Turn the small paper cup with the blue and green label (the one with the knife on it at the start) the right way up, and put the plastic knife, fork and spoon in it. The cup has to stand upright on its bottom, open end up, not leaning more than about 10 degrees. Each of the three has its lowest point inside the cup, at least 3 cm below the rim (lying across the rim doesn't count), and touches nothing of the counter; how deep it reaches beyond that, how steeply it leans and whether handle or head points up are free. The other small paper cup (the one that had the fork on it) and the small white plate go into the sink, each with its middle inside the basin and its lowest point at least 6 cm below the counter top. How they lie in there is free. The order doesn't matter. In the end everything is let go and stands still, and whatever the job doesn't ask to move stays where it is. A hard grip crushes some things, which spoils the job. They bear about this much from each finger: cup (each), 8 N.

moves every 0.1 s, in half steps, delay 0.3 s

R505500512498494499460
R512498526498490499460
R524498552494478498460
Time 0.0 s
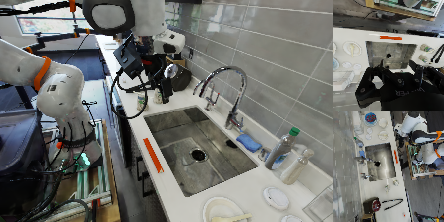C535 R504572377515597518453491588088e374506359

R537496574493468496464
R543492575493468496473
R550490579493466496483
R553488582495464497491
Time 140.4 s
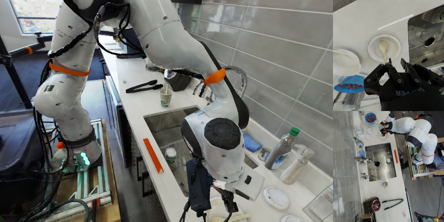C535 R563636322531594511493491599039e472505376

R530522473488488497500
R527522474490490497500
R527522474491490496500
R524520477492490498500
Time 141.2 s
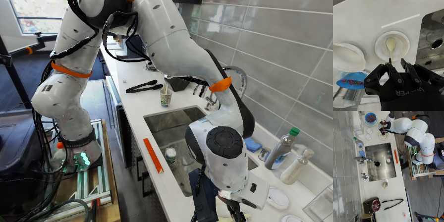C535 R566638316533594506488498599039e476508375

R517514490496494501500
R515514491496494501500
R510512494
R505506497
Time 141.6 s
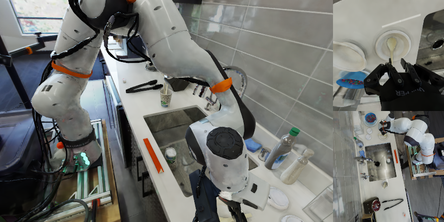C535 R567639316534594506487499599039e477509375

hold
hold
R499494502
R498496501
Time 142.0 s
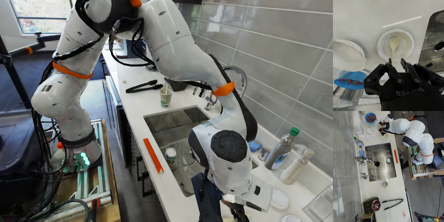C535 R569641315533594505484500599039e479511375

R498496501
R497496503
R497496503
R497496503
R497496503
R497496503
R497496503
R497496503
R497498503
R497500503
R495500503
R495502503
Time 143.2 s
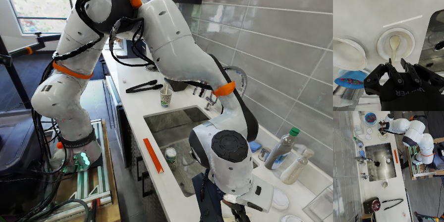C535 R569640314533594505484501599039e479511375

R497500503
hold
hold
hold
hold
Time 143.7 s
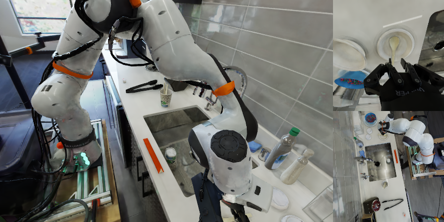C535 R569640315533594505485500599039e478511375

hold
R498512499500496500500
R494520498500494500500
R495534497500494500500
R496544493
R497548487500496500500
R500548484
R505540483
